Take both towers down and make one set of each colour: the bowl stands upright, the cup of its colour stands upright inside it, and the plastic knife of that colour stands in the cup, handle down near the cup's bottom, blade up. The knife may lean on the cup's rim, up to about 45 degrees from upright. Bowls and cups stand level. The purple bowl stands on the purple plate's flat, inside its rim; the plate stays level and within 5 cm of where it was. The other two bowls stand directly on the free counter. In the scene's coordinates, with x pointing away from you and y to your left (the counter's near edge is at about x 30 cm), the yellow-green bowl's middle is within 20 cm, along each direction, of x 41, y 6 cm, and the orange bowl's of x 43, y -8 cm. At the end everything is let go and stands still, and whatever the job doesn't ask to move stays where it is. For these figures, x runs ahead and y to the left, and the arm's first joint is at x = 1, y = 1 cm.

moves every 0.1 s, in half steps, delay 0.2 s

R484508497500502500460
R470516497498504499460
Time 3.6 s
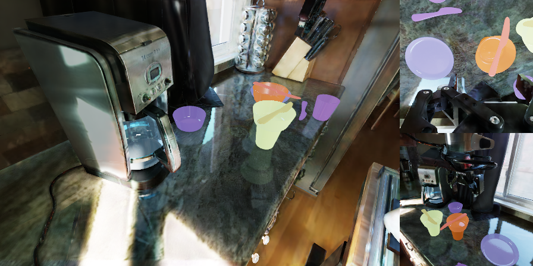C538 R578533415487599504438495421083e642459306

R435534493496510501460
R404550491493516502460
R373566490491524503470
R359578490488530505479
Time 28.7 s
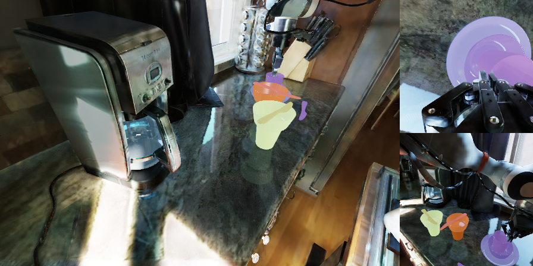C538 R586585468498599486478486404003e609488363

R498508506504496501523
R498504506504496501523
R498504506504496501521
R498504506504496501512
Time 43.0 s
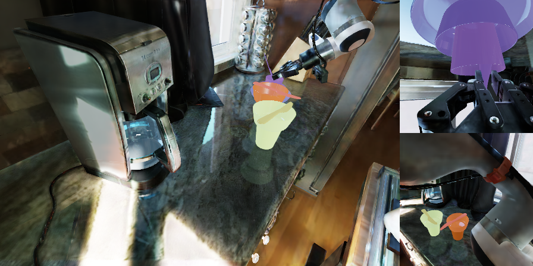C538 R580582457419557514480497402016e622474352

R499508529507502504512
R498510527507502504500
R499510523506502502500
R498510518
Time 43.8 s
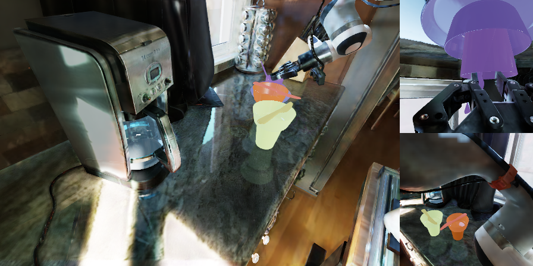C538 R580583461418555517479500402028e622476355

R501496496
R501498496
R501498496
R501498496
R501498496
R501498496
R501498496
R501498496
R501498496
R501498496
R501498496
R501498496
R501498496
R501498496
R501498496
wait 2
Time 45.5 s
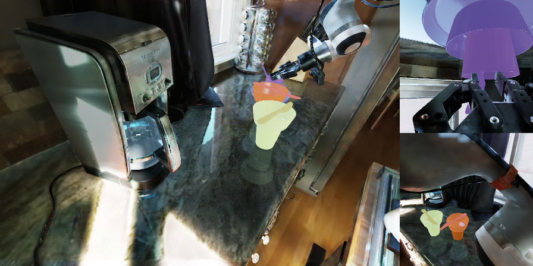C538 R580583461418555517479500402028e622476355

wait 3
R513492498
R527482494
R521464492499500496500
R510448488496502492500
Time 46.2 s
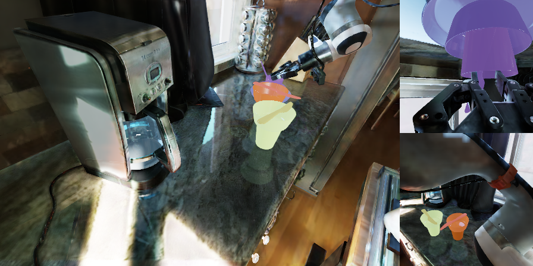C538 R581583461418555518479500402028e623475353

R481426481490504484500
R455408478484508476500
R434396469479512466500
R423388464478516462500
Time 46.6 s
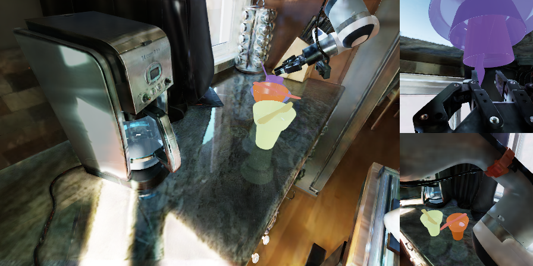C538 R583576461421558518477500403028e624472349

R428388455474518461500
R440390450473520460500
R456398440471522460500
R467402437469524459500
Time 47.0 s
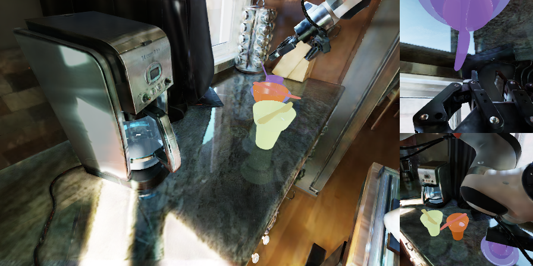C538 R571559456434574516470494405028e624465336

R481412427466524460500
R489422413462524459500
R510462399460524460500
R525496391460524460500
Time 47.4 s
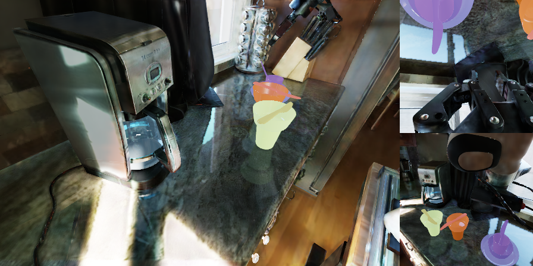C538 R566543446452587510459487410028e627461326

R531550401459524462500
R532590411459522464500
R523616434462520467500
R515626452465516470500
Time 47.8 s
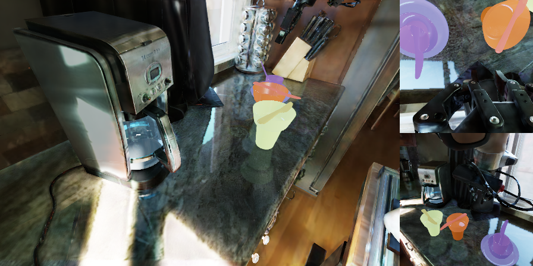C538 R569542430468595497447479418028e630460321

R506608475474512475500
R502586488479510479500
R501552498488506486500
R499526502493504489500
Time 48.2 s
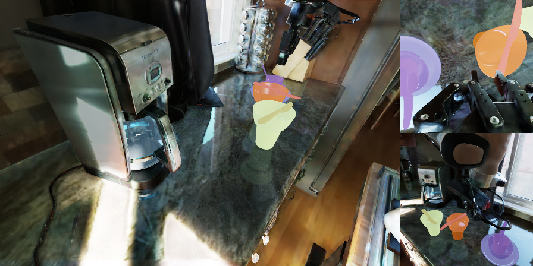C538 R571559422478596483438473426028e627461324

R498510506497504491500
R498502506496504492500
R498502506496504492500
R498502506498502493500
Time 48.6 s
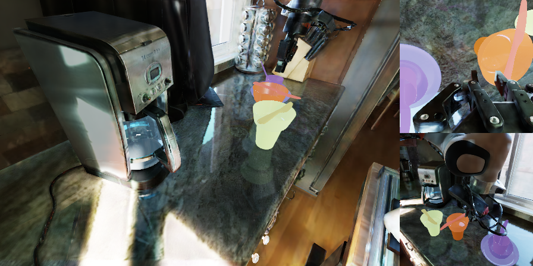C538 R571563421480596481437472427028e625462327

R498502506498502493500
R498502506497500495500
R499504504
R501504504
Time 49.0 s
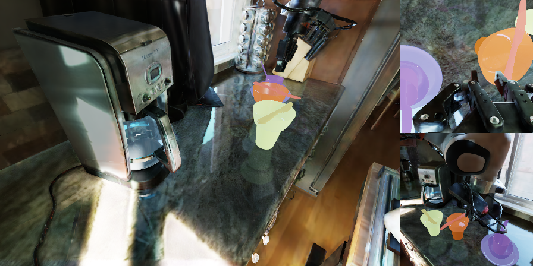C538 R571562422482596481436474428028e624462327

hold
hold
hold
R503496499
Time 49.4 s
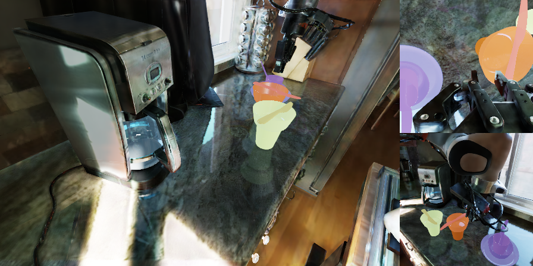C538 R570563422483596480436474428028e623462328

R503496499
R503498499
R503498497
R503498497
R503498497
R503498497
R503498497
R503498497
R503498497
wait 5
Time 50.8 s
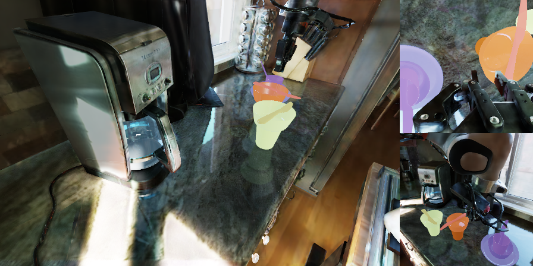C538 R571562422482596480435473428027e624462328

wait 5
R502516492
R505530483
R504550480
R502562480
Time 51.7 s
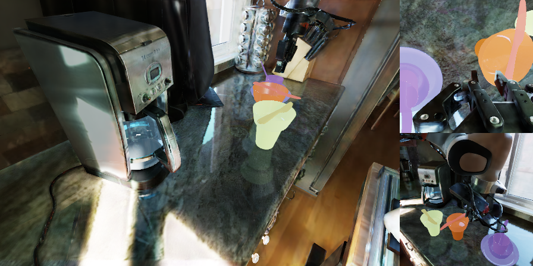C538 R571564421483596479435473429027e624462328

R495564484
R485560487
R480548492
R476538497
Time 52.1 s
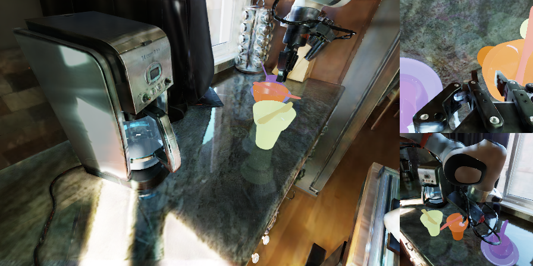C538 R573572417484596479435474429027e624462327

R479526502
R479520506
R481514509501500504472
R480510511501502504472
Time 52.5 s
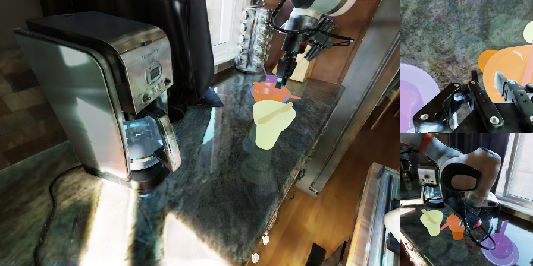C538 R573576416484597479435474428027e624462327

R480506511501502504476
R480504511501502504485
R482504509501500503494
R484504510
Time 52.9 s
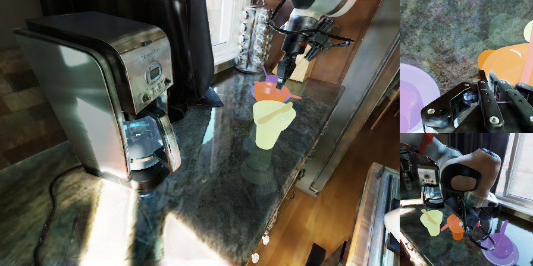C538 R573576416484597480435474428003e624462327

R484504510
R484504510
R484504510
R484504510
R489506509
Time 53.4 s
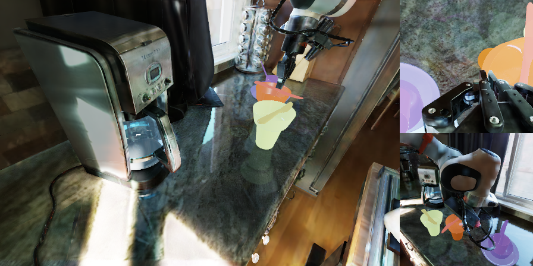C538 R572576416483597480435474428003e623462327

R494506506
R498506506
R499506502
R502506501
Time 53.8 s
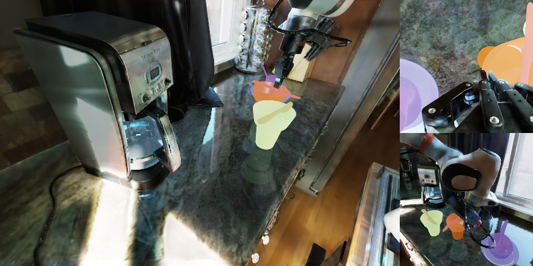C538 R570576417482596480436474428003e623462328

R502504501
R503506499
R503506499
R506484500
R508460500500496500497
R543444509498488499497
R581432517498480499497
R626438524497472497497
